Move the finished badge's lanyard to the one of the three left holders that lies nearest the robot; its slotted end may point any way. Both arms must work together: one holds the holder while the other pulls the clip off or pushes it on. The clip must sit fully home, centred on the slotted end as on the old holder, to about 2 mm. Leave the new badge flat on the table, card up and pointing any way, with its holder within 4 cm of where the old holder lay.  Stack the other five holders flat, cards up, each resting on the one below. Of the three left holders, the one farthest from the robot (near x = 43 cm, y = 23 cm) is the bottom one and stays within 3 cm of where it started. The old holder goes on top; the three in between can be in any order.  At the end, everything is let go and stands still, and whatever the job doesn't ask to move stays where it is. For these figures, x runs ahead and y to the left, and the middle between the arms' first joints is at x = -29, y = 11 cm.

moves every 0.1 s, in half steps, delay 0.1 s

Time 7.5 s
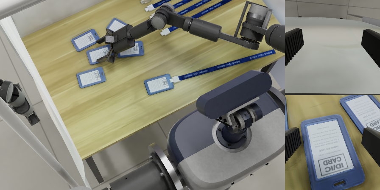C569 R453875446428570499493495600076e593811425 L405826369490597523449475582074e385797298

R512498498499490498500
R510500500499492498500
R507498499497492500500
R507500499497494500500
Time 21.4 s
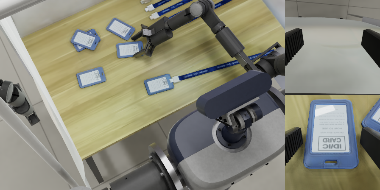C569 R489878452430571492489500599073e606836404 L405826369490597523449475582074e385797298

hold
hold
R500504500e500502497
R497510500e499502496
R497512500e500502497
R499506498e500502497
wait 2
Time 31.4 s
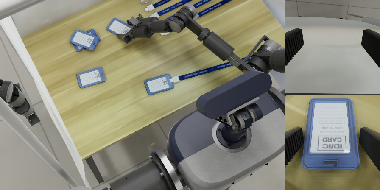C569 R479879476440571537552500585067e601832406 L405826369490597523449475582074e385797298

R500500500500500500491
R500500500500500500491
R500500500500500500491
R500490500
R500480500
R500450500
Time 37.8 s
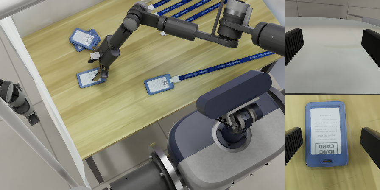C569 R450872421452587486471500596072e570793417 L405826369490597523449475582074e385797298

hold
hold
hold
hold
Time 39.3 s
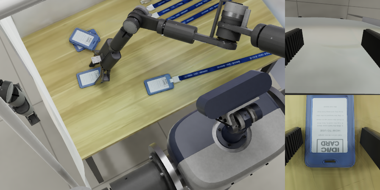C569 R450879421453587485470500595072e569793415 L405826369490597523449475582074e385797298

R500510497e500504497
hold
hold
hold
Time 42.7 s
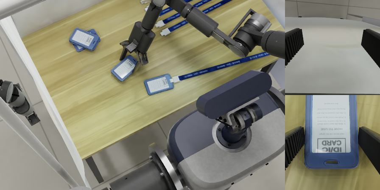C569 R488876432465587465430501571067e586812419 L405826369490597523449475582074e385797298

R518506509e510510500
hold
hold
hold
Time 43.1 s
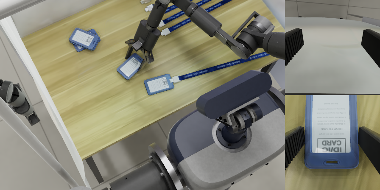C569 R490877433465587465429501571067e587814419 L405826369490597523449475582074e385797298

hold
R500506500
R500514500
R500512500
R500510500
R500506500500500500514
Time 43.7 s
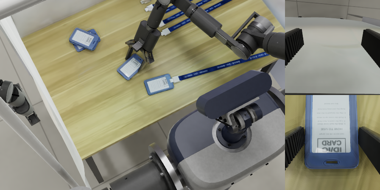C569 R490879433465587465429500571067e588814419 L405826369490597523449475582074e385797298

R502502499500500500508
R500500497498500501507
hold
hold
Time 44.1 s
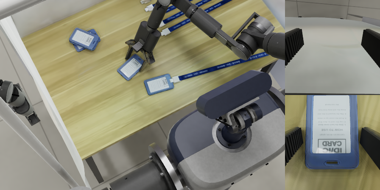C569 R491880433465587465429500571072e588814419 L405826369490597523449475582074e385797298

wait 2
R500490500
R500480500
R500456503
R498434501
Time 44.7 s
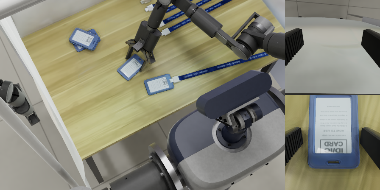C569 R491876432466587464429501570072e588814419 L405826369490597523449475582074e385797298

R497456503
R497486503e505492512
Re505494509
R503502503
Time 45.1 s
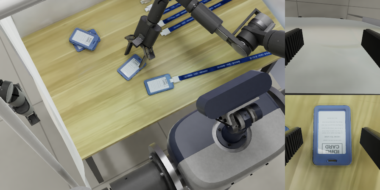C569 R491870433465587464429500571072e588812421 L405826369490597523449475582074e385797298

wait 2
Re500498500
R503500500500502497500e500500500
R503500500499504496500e500500500
R502500499497506497500e503502500
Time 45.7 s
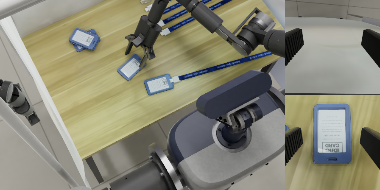C569 R491870433465587465430501572072e588812421 L405826369490597523449475582074e385797298

R504500499496510495500e504504499
R507502499496512493500e504504499
R506502498496514493500e504504499
R507502496495516491500e504504499
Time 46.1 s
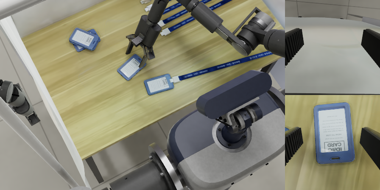C569 R491869433466587465437506577072e588812421 L405826369490597523449475582074e385797298

R510502497497518490500e504504499
R510502497495520488500e504504499
R512504495495522488500e504504499
R512504495494524487500e504504499
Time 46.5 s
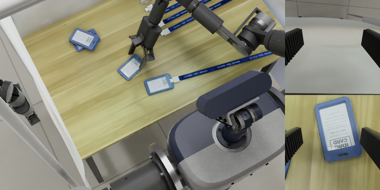C569 R493870432468589467451514586072e589813421 L405826369490597523449475582074e385797298

R515504496494524487500e504504499
R513502497494526487500e504504499
R515502496493528485500e504504499
R515504496493530485500e504504499
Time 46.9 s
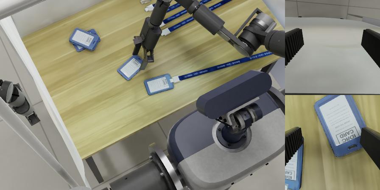C569 R496870431471590468471523593072e590814421 L405826369490597523449475582074e385797298

R516504494493532485500e506506498
R518504493494532484500e506506498
R516504494494534484500e504504499
R516504494493536482500e504504499
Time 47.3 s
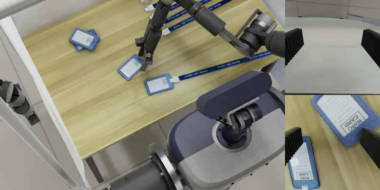C569 R499871430474592471498530595072e591815421 L405826369490597523449475582074e385797298

R519504495493536482500e504504499
R518502493494536484500e506506498
R518502493494538484500e509508498
R521504493496540483500e509508498
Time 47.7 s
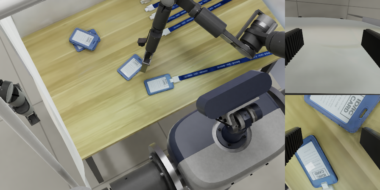C569 R503871428478594473529533590072e592816421 L405826369490597523449475582074e385797298

R521502493496542483500e509508498
R519502492497542484500e509508498
R521504493497542484500e509508498
R522504492496542485500e507508496
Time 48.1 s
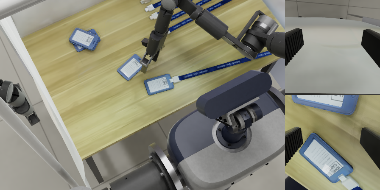C569 R507872427481595477560530574072e594817420 L405826369490597523449475582074e385797298

R522502492496542485500e507508496
R521502491497544484500e506506498
R519502492497544484500e507504499
R521502493499544486500e507506499
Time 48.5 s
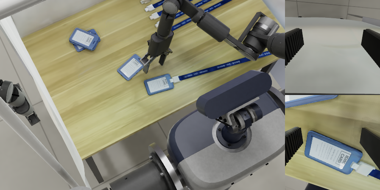C569 R511872425485597479584523549072e596819420 L405826369490597523449475582074e385797298

R521502493500544487500e509508498
R522504492500544487500e509508498
R522504492500544487500e507506496
R522502492500544487500e506506498
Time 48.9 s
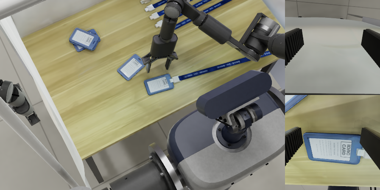C569 R515872424488598484597514517072e597820419 L405826369490597523449475582074e385797298

R521500491501544489500e506506498
R519502492501542489500e509506498
R521502493502542490500e507506499
R521500493502542490500e509506498
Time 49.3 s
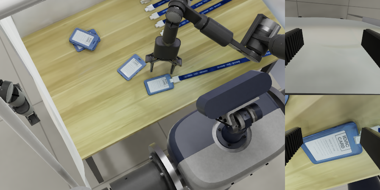C569 R520872422492599487598506484072e599821419 L405826369490597523449475582074e385797298

R519500492501542492500e507506496
R518500493502540493500e507506496
R518502493502538493500e507506496
R518502493502538493500e506504498
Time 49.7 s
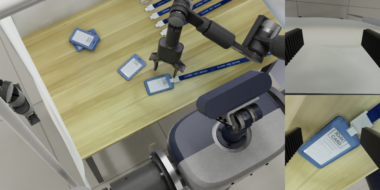C569 R523872421494599491589501454072e600823418 L405826369490597523449475582074e385797298

R518500493502538493500e506504498
R518500493503536495500e506504498
R516500494503534495500e506504498
R516500494503534495500e504504499
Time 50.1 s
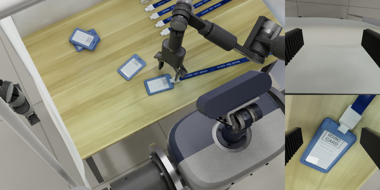C569 R527872419496600494573498432072e601824418 L405826369490597523449475582074e385797298

R515500493503532495500e504504499
R516500494502530496500e506504498
R515500496503528497500e506504498
R512500495503526497500e506504498
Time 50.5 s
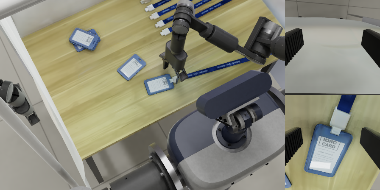C569 R530872418498600496555498416072e602824418 L405826369490597523449475582074e385797298

R512500495503524497500e504502499
R510500497503522497500e504502499
R510500497503520497500e503502497
R507500496502516499500e503502497
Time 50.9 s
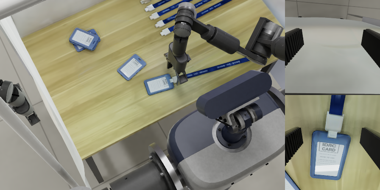C569 R532872418499600499540499408072e603825417 L405826369490597523449475582074e385797298

R506500498502514499500e503502500
R506500498502514499500e503502500
R506500498502510499500e502502499
R504500499502506499500e502502499
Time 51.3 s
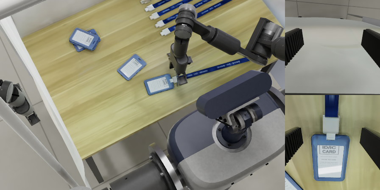C569 R533872417500600499531499405072e604825417 L405826369490597523449475582074e385797298

Re503500500
Re501500502
hold
hold
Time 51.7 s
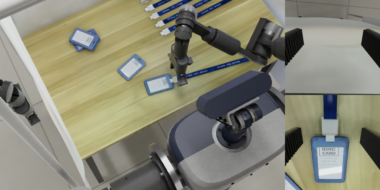C569 R534872417501600500530500405072e604826417 L405826369490597523449475582074e385797298

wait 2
R501512502e506506498
R501534504e515514490
R503540503e515516487
R504524499e511510491
R502508499
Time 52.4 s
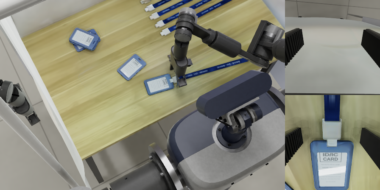C569 R534878417500600500530500405072e606827416 L405826369490597523449475582074e385797298

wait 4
R503502500
hold
R501502502500500500460
R500500500500500500460
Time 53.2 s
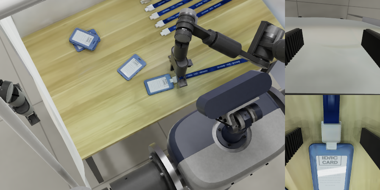C569 R534878418500600500530500405065e606828416 L405826369490597523449475582074e385797298

R500500500500500500460
R500500500500500500470
R500500500500500500489
R500500500500500500490
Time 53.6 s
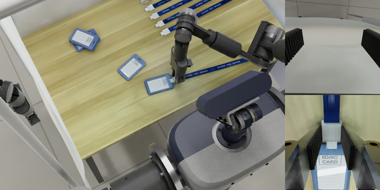C569 R534878418500600500530500405025e606828416 L405826369490597523449475582074e385798298

R500500500500500500491
R500500500500500500491
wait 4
L500504497e500502497
L504516489497500497500e503512487
L509534477495502491500e505524475
L513550463493502488500e508534460
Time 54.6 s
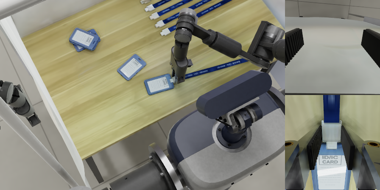C569 R534878418500600500530500405025e606828416 L406829367493597521449478583074e385800295

L516566448490500485500e511542444
L522576435489500483500e515548433
L526584421488500482500e519550419
L530588408485500479500e522548407
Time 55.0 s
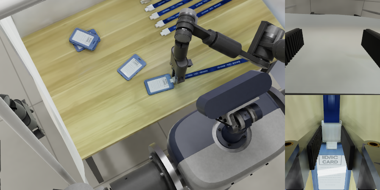C569 R534878418500600500530500405025e606828416 L411843355505599515448490585074e388808282

L533590395482498478500e526542396
L537586384482498478500e529534388
L539580374482498478500e533524380
L540574366481496480500e535512375
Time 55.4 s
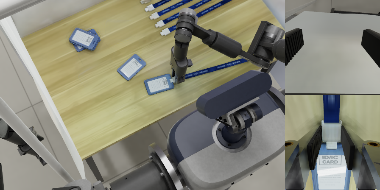C569 R534878418500600500530500405025e606828416 L418860334520598504448507585074e394815261

L539564359479496481500e535498373
L539554356479498481500e533484374
L538542354480498483500e533468377
L538530354479498484500e531456384
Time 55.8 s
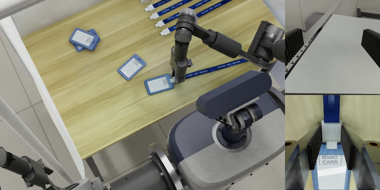C569 R534878418500600500530500405025e606828416 L426871306533594492449525582074e400813237

L536518359479498484500e526444396
L535508367480500485500e522436407
L532500372480500488500e518430418
L530494382481502490500e512426430
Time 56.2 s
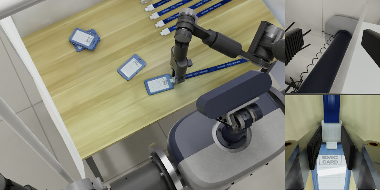C569 R534878418500600500530500405025e606828416 L433873280542588480452540578074e405801218

L526488393482502491500e507426442
L523484406484502490500e504428455
L522482417485504491500e500434466
L520482429486504493500e498442476
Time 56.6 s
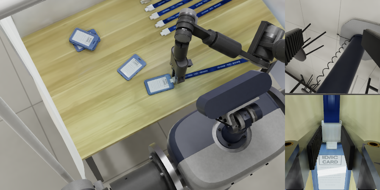C569 R534878418500600500530500405025e606828416 L438870262548583471456551574074e406788208

L515482443489504493500e498450481
L511484454492502494500e497458487
L509488467495502497500e498470491
L506494479e497482497
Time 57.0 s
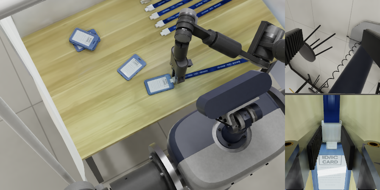C569 R534878418500600500530500405025e606828416 L440867253550579465460557572074e405780205

L504498492e497494500
hold
hold
hold
